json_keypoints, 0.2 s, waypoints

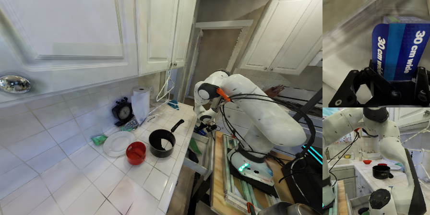R 273 -339 -159, 18 -11 -98, 50 87 0, 72. Camera 321 561 584, 39 -76 -51, -87 -49 7
{"arm": {"points": [252.2, -326.0, -42.0, 250.7, -378.3, -159.3, 296.2, -299.0, -159.6]}}

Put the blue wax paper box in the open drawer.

{"arm": {"points": [252.0, -326.6, -40.7, 246.4, -385.9, -158.0, 300.1, -292.2, -158.3]}}
